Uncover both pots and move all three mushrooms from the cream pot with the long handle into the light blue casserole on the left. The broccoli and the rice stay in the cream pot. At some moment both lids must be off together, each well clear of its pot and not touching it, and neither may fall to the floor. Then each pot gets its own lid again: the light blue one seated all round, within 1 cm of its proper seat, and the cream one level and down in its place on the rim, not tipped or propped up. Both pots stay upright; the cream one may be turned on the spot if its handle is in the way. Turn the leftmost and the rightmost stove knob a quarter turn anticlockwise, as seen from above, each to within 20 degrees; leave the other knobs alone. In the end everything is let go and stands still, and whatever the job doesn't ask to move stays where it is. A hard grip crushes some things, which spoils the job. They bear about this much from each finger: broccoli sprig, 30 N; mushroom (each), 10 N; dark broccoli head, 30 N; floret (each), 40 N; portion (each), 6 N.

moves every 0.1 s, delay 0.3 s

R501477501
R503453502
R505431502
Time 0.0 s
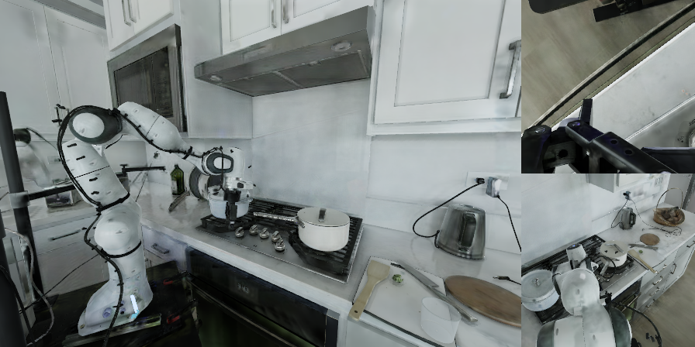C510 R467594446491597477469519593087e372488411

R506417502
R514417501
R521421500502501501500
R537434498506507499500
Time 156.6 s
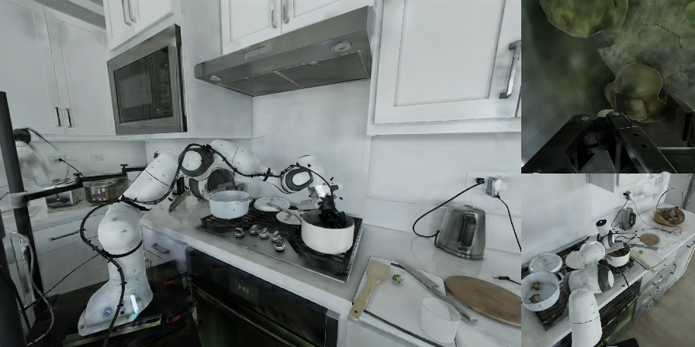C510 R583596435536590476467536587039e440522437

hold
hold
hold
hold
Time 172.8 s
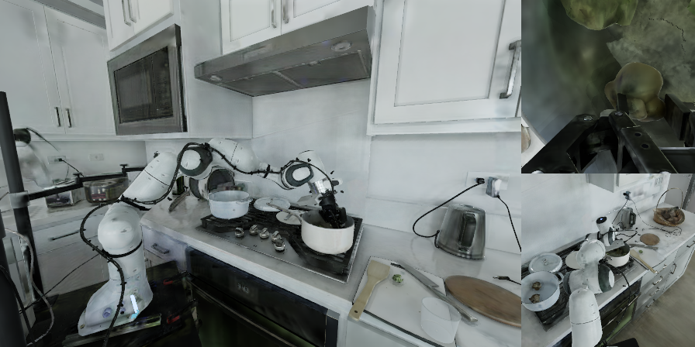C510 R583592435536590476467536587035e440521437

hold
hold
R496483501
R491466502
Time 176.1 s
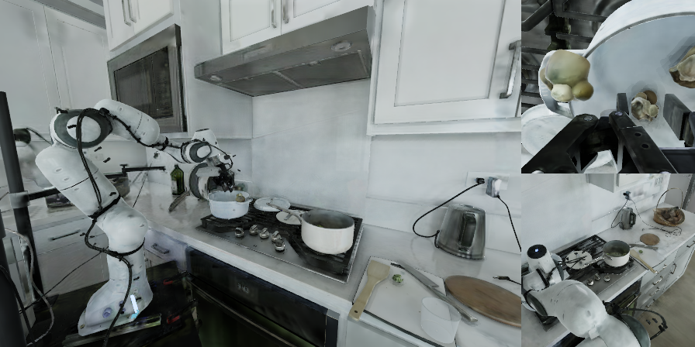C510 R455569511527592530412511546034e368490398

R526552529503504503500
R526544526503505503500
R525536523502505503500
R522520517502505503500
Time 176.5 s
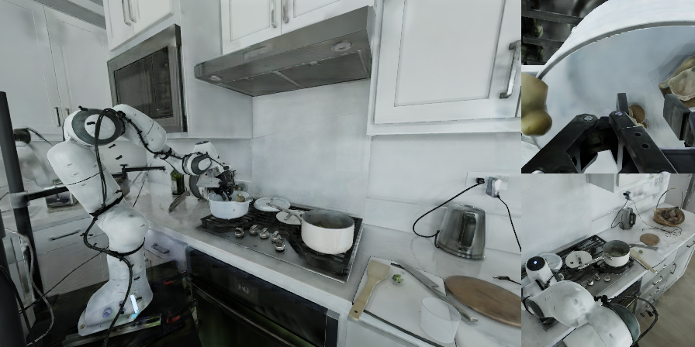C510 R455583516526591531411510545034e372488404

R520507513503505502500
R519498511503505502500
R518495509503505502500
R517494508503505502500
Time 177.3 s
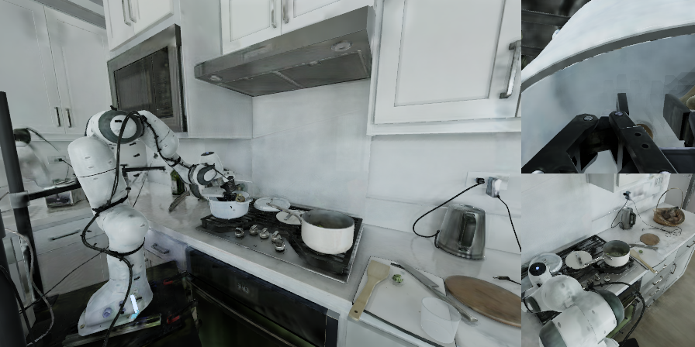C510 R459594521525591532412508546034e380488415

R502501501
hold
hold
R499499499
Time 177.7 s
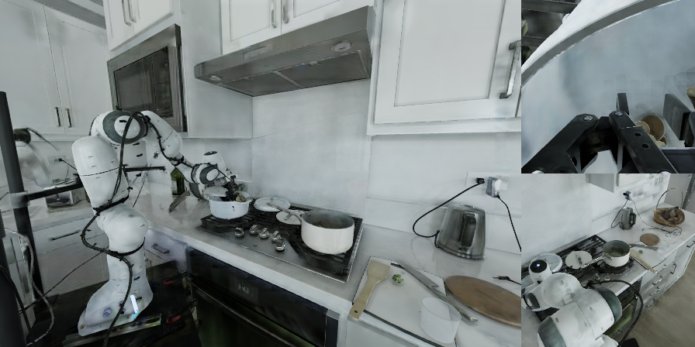C510 R462594522525591532413507548034e382488417

R499499499
R498499499
R498499498
R498499498
R498499498
R498499498
R498499498
R498499498
R498500498
R499500498
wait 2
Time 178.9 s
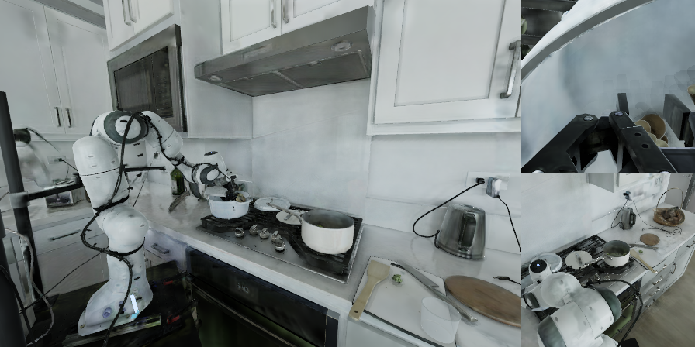C510 R462594523525591532413507549034e382488417

hold
hold
hold
R497495499
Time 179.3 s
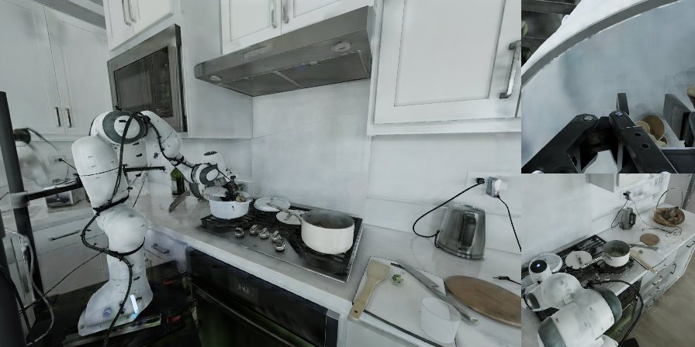C510 R462594522525591532413507549034e381488416

R495490498
R492485497
R490483495
R488478491500500503500
R487474489501501505500
R485464485505502511500
R483455482509502516500
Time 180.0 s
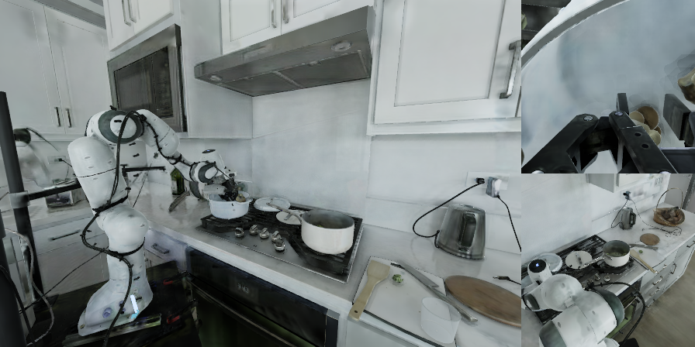C510 R460590522526591533413507549034e379488414

R491451476507502516500
R500450472503502514500
R512455470498503511500
R521461470494504509500
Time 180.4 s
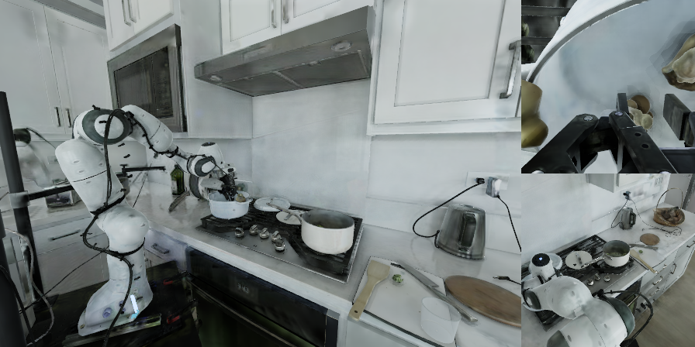C510 R458579517518591538416495553034e374488405

R529467470491505507500
R535470469489506506500
R537471468488507506500
R539471469488507506500
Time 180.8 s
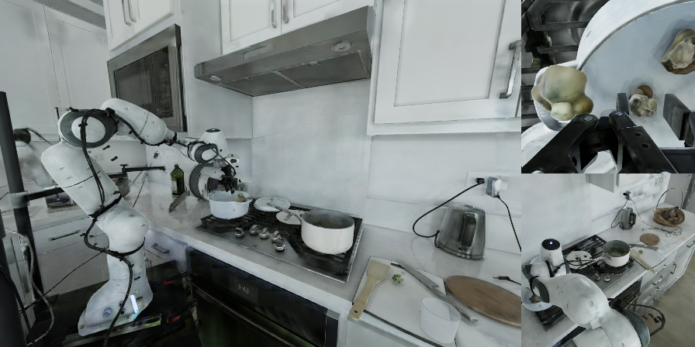C510 R461567507513593535419489557034e371489398

R530481481491505505500
R521490493494503504500
R512499502495501503500
R507502504496500503500
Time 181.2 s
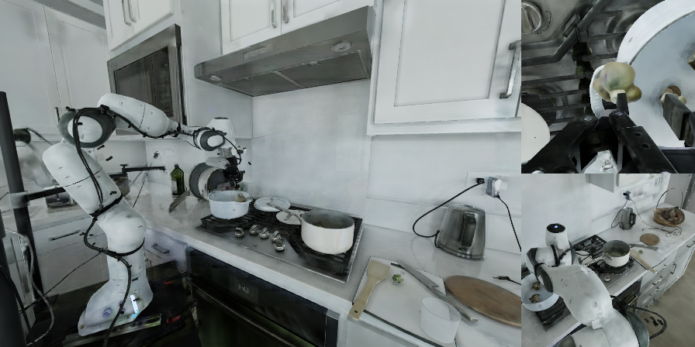C510 R470557496511596526423492563034e371489399

R506502504497500503500
R505501504498500502500
R505500504
R503500503
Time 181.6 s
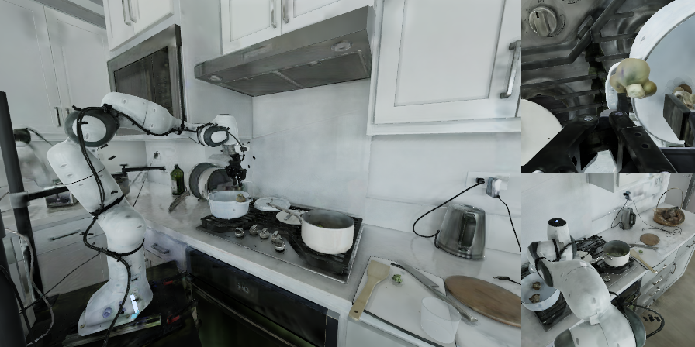C510 R473556494510597522425492565034e373489402

R501500502
hold
hold
hold
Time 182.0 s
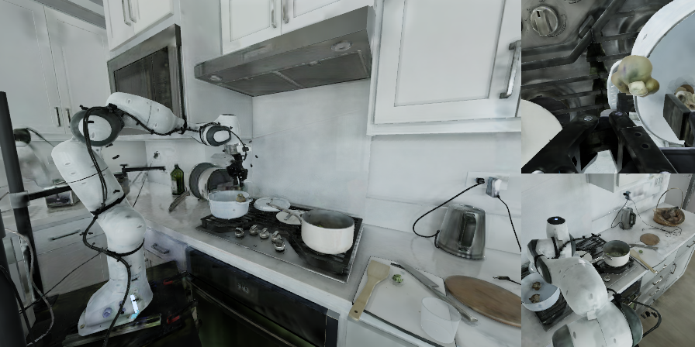C510 R474556495509597521425492565034e375488404

hold
hold
hold
hold
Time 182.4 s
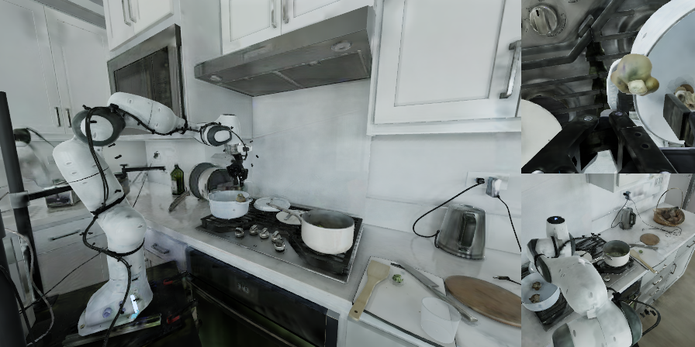C510 R474556496508597521425492565034e376488404

hold
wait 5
R499502499
R499502499
hold
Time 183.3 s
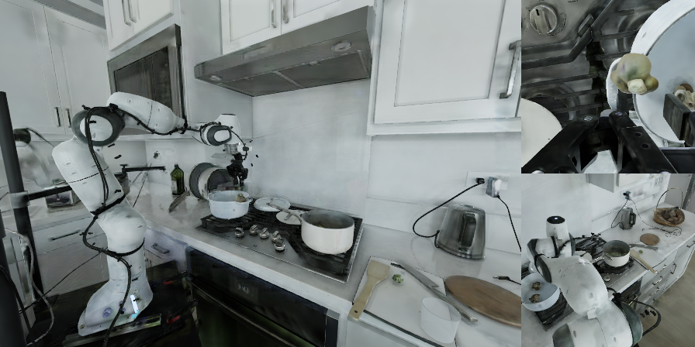C510 R474556495508597521425492565034e375488404

hold
hold
hold
hold
R499508505498497494512
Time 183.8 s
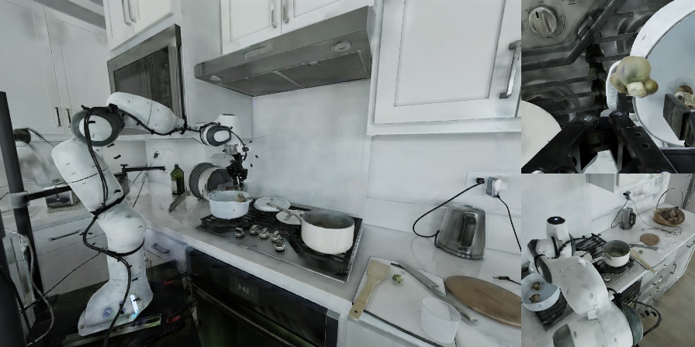C510 R473556495508597521425492565034e375488403

R497516510496495488512
R495524515495493482511
R492527518494492480500
R493525515496493484500
R496521510498495489500
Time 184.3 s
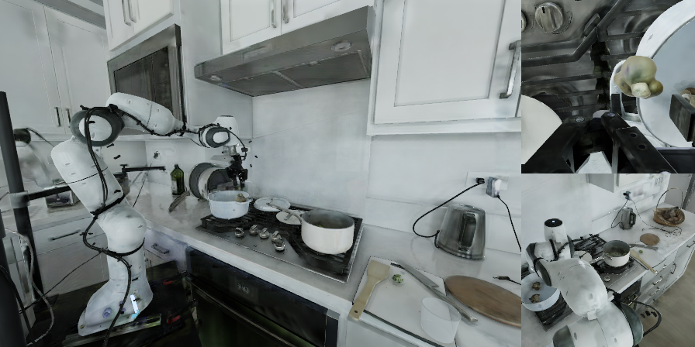C510 R474559497516597518422502562047e374488403

R501516504500497494500
R505513501500499497500
R506512501
R508512502
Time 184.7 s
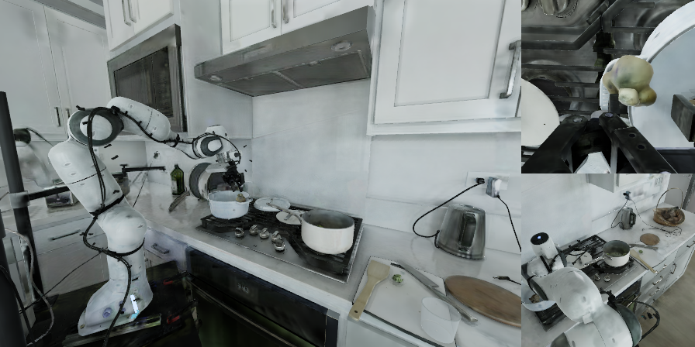C510 R472566501527595515419514557047e372488403

R508510502
R508507502
R508505502
R508503502
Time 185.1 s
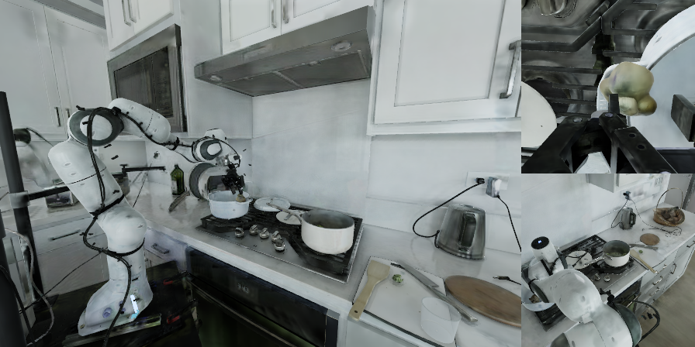C510 R472570501528595516419515557047e372488404

R508503502
R507503502
R506503502
R504502502
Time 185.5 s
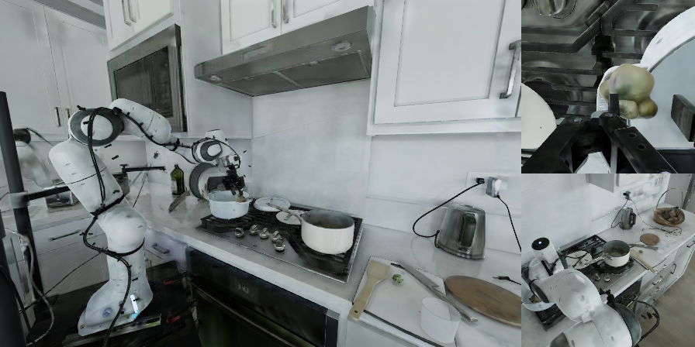C510 R472570501529595516419515557047e373488404

R502500502
R501498502
R501497501
R501497501
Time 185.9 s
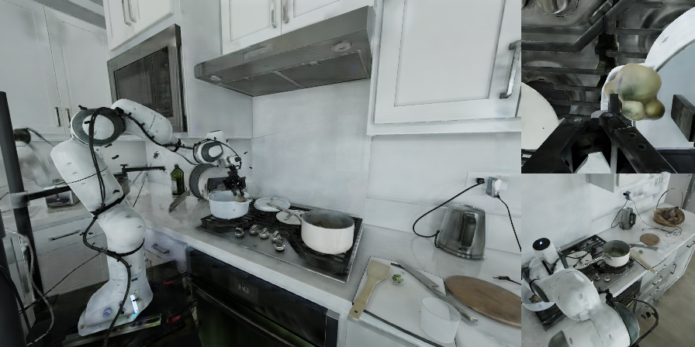C510 R473571501529594516419515557047e373488405

hold
hold
hold
hold
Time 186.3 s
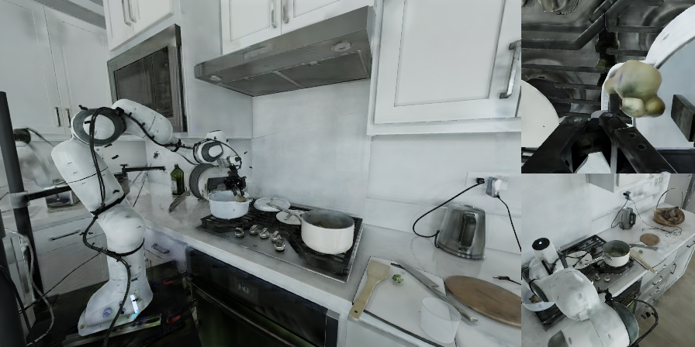C510 R474571502530594516419516557047e373488405

hold
R499503499
R500505500
R500507500
R500508500
R500506500
R500504501
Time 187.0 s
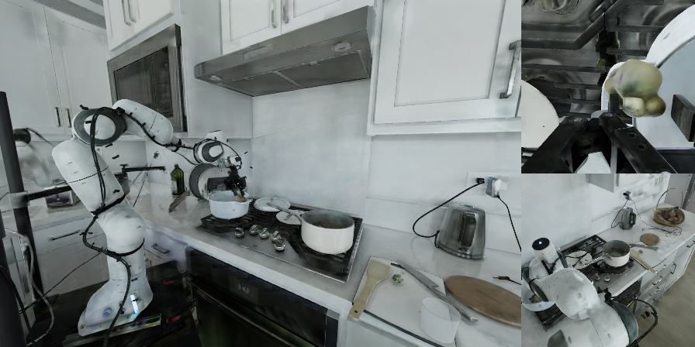C510 R474571502529594515419516557047e374488406

R500502501
hold
hold
hold
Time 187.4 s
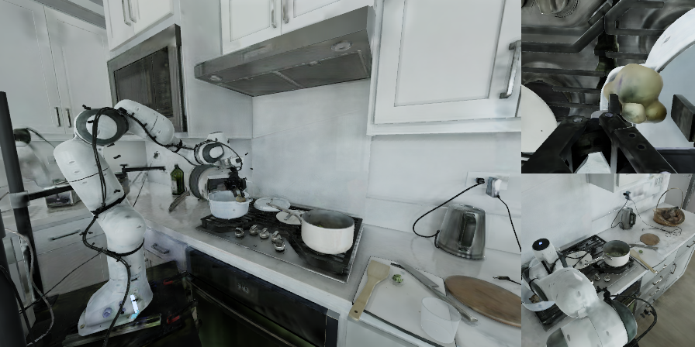C510 R474573502529595515419516557047e374488407

hold
hold
R499502499
R499502499
R499501499
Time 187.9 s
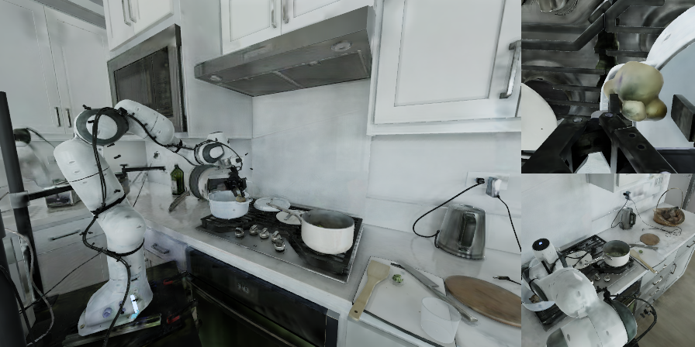C510 R474573502529594515419516557047e374488407

hold
hold
hold
R500499499500500499495
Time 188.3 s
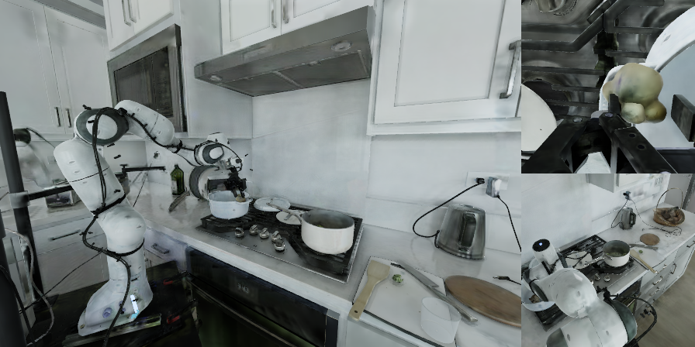C510 R474573502529594515419516557047e374488407

R500499499500500499495
hold
R498500499
R498499499
R498499499
hold
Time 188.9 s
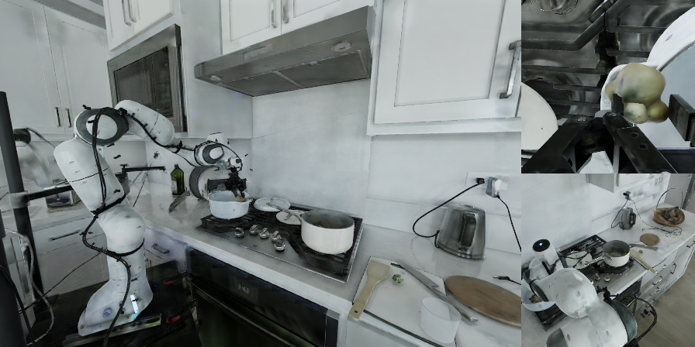C510 R474573502530594516419516557042e374488407

hold
hold
hold
hold
hold
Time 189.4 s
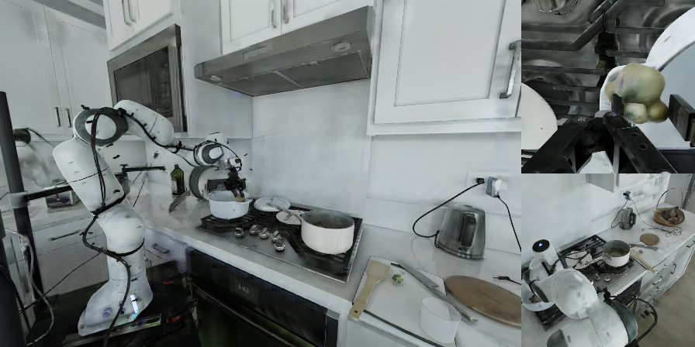C510 R474573502530594516419516557042e374488406

R502500501500500501505
R502499503500500501505
R503498504
R504498506
R504498506
R504498506
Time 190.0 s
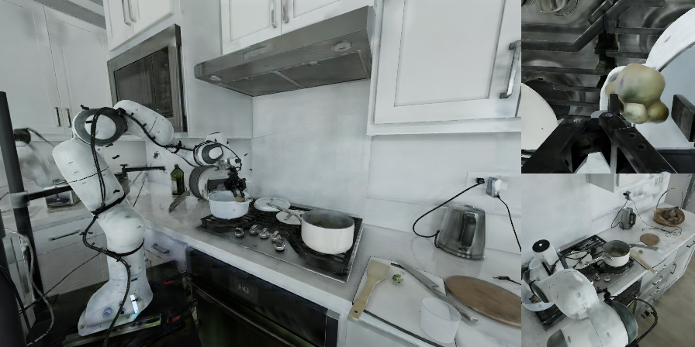C510 R474573502530594516419516557048e374488406

R504498506
R504499506
R503500505
R502501504
R500502503
hold
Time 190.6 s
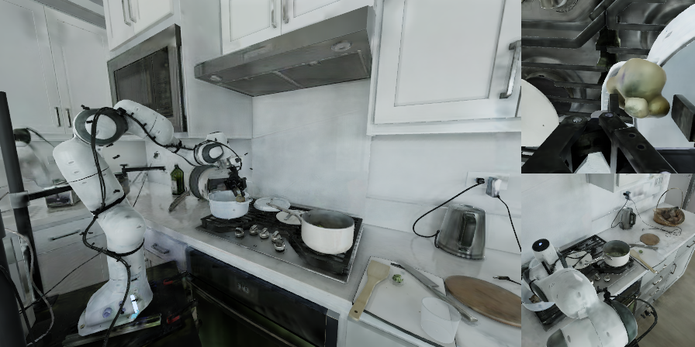C510 R474572503530594516420516557048e374488406

R498500500
R497499500
R497499499
R498499499
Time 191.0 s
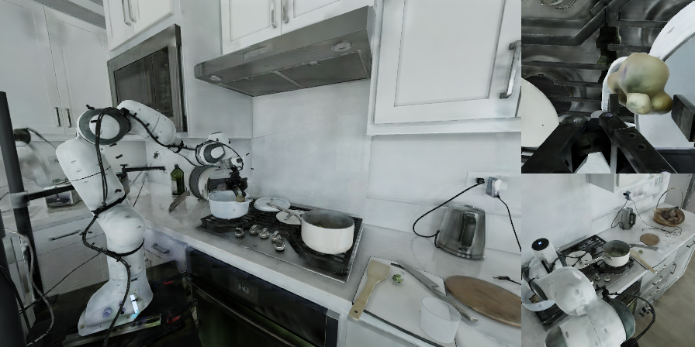C510 R475573503530594515420516557048e375488408

R498500499
R498499499
hold
hold
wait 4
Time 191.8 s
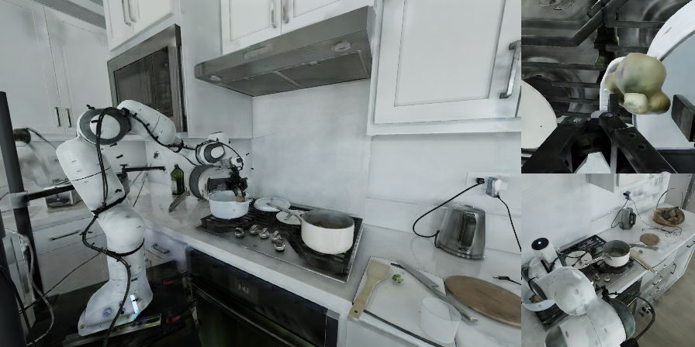C510 R475573504529594515419516557048e375488408

hold
hold
R500502499
R500502499
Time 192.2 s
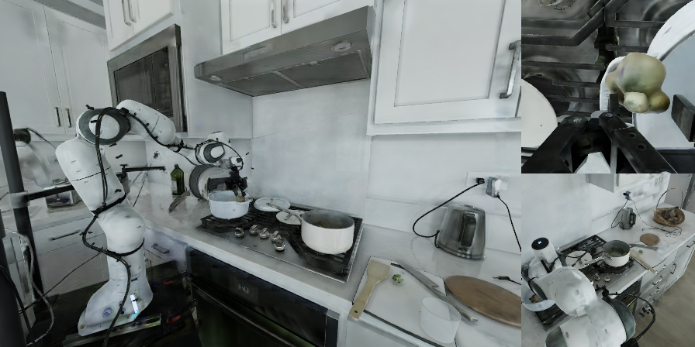C510 R475572504529594515419516557048e375488408

hold
hold
hold
hold
hold
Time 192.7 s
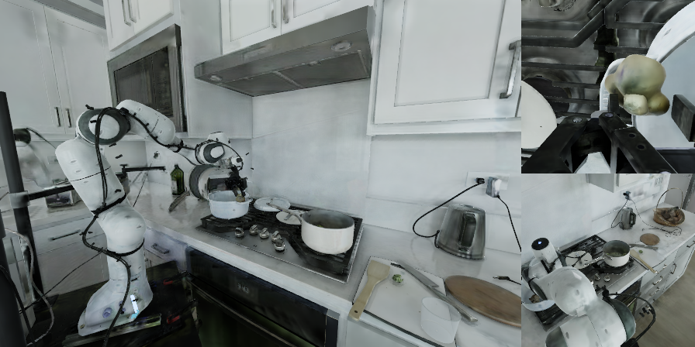C510 R475573503529594515419516557048e375488407

hold
R500500501500500499492
R500500501500500499492
R500500501500500499494
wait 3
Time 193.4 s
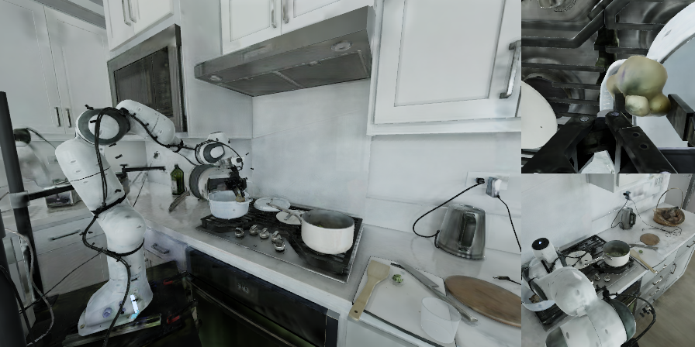C510 R475573503529594515419516557039e375488407

hold
hold
R501500500500500500505
R501500500500500500505
hold
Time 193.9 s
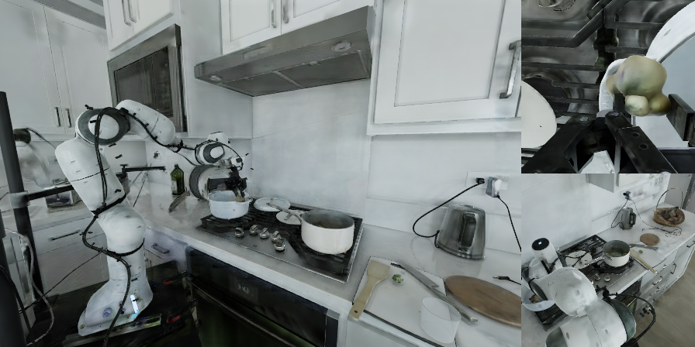C510 R475573503529594516419516557040e375488407

hold
hold
hold
R501500500500500500495
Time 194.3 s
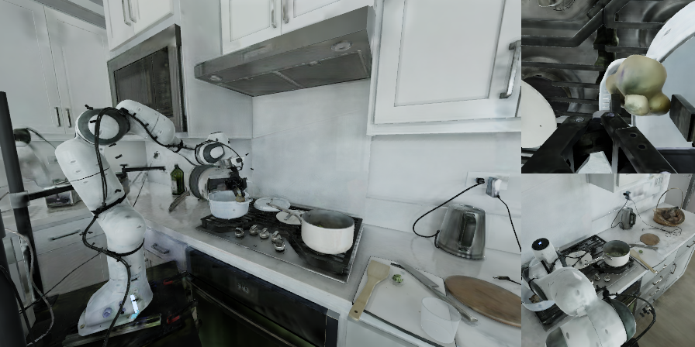C510 R475573503529594516419516557045e375488407

R501500500500500500495
hold
hold
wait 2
R501500500500500500506
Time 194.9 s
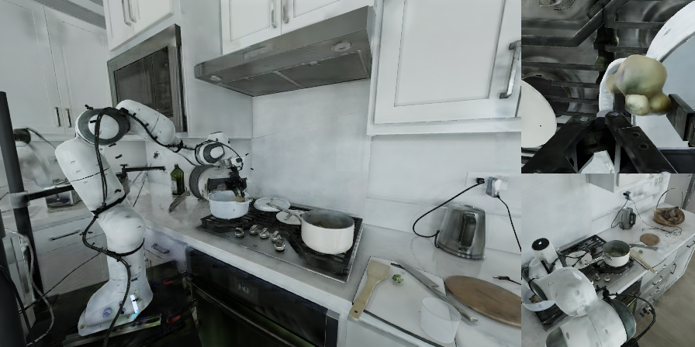C510 R475573503529594516419516557040e375488407

R501500500500500500506
R501500500500500500505
hold
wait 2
R500500500500500500493
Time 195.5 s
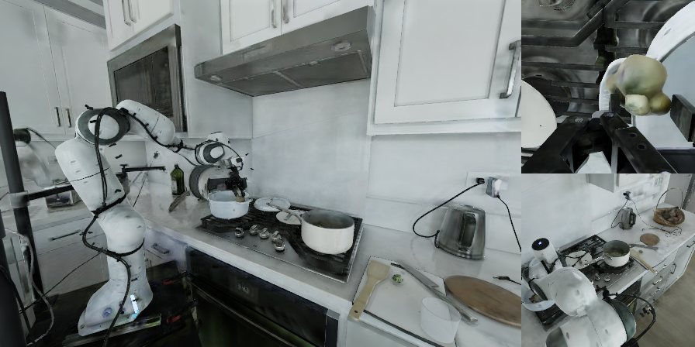C510 R475573503529594516419516557046e375488407

R500500500500500500493
R500500500500500500495
hold
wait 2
R500500500500500500506
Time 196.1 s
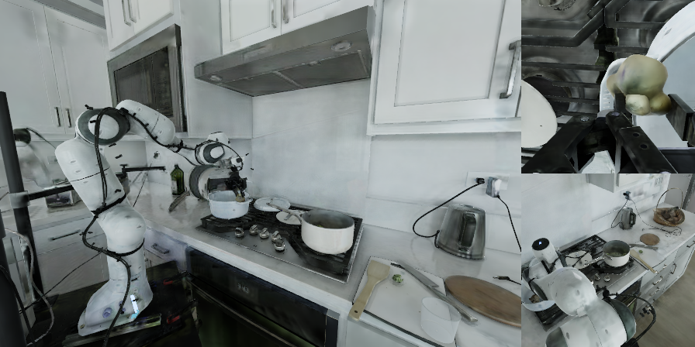C510 R475573503529594516419516557039e375488407

R500500500500500500506
R500500500500500500505
hold
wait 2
R500500500500500500493
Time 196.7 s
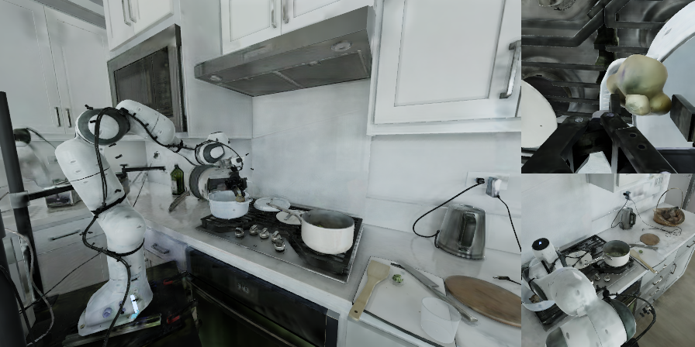C510 R475573503529594516419516557046e375488407

R500500500500500500493
R500500500500500500495
hold
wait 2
R500500500500500500506
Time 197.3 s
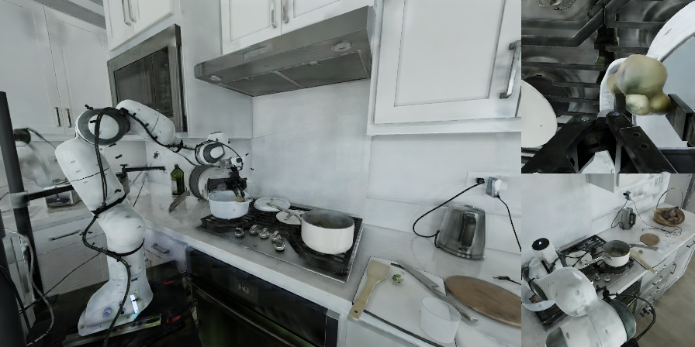C510 R475573503529594516419516557039e375488407

R500500500500500500506
R500500500500500500505
hold
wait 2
R500500500500500500493
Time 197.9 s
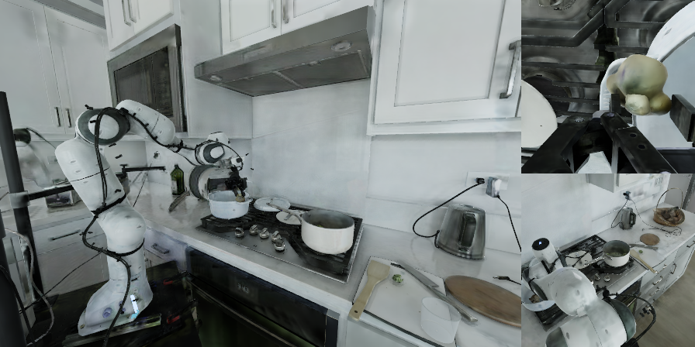C510 R475573503529594516419516557045e375488407

R500500500500500500493
R500500500500500500495
hold
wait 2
R500500500500500500506
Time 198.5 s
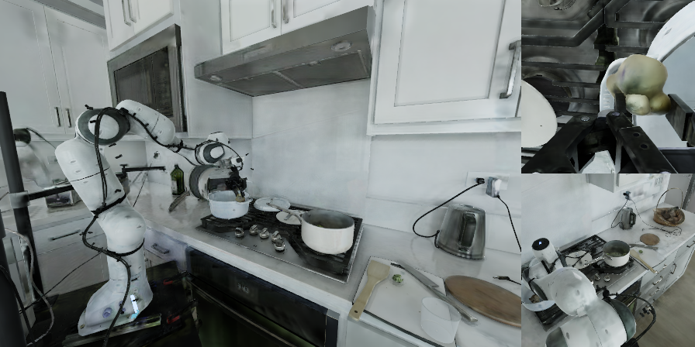C510 R475573503529594516419516557038e375488407

R500500500500500500506
R500500500500500500505
hold
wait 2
R500500500500500500493
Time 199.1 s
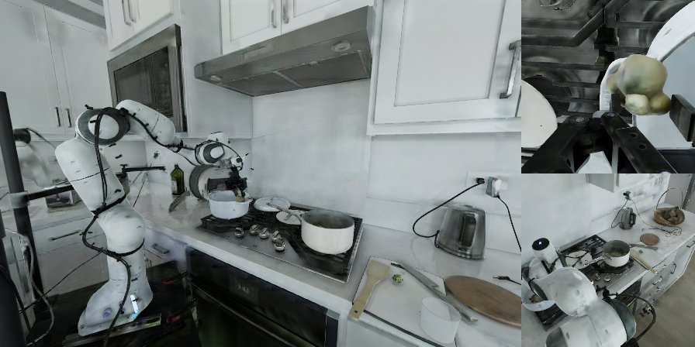C510 R475573503529594516419516557045e375488407

R500500500500500500493
R500500500500500500495
hold
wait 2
R500500500500500500506
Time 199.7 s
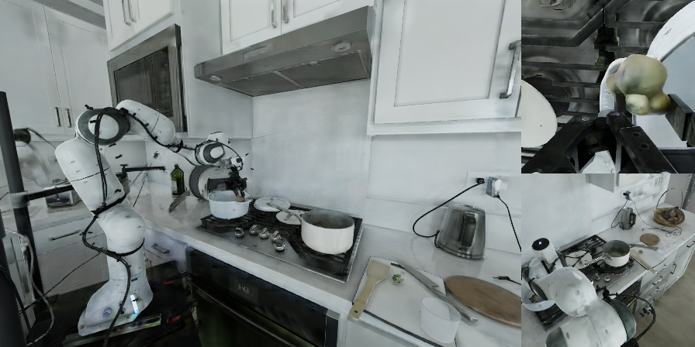C510 R475573503529594516419516557038e375488407

R500500500500500500506
hold
hold
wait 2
R500500500500500500493
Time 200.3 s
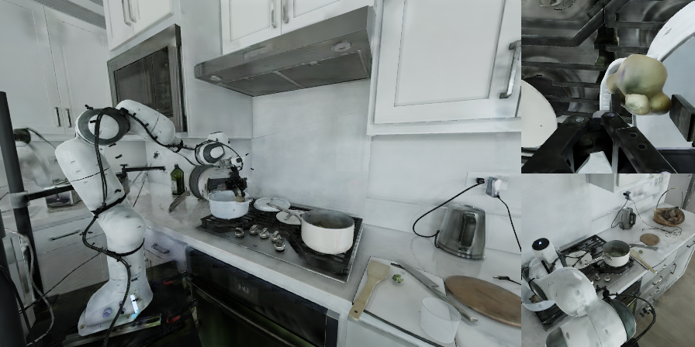C510 R475573503529594516419516557045e375488407

R500500500500500500493
R500500500500500500495
hold
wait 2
R500500500500500500506
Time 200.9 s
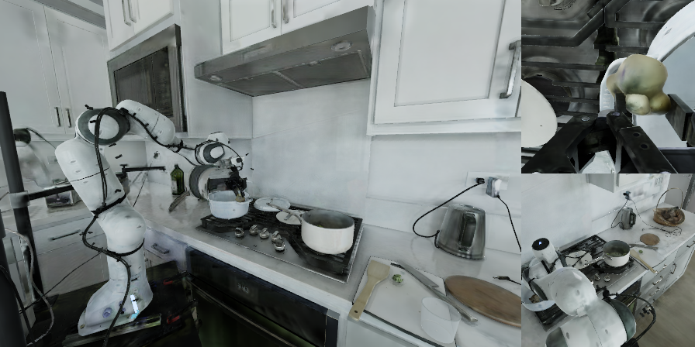C510 R475573503529594516419516557038e375488407

R500500500500500500506
R500500500500500500505
hold
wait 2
R500500500500500500493
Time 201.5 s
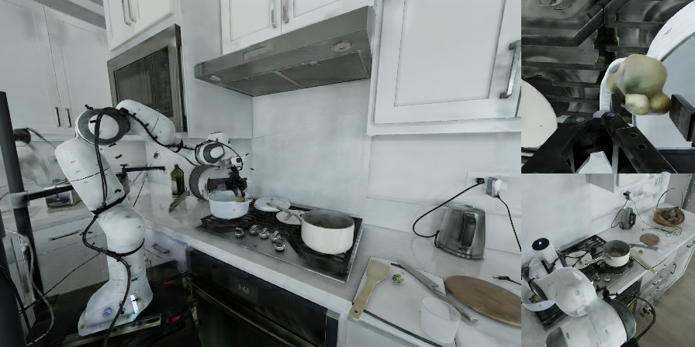C510 R475573503529594516419516557044e375488407

R500500500500500500493
R500500500500500500495
hold
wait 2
R500500500500500500506
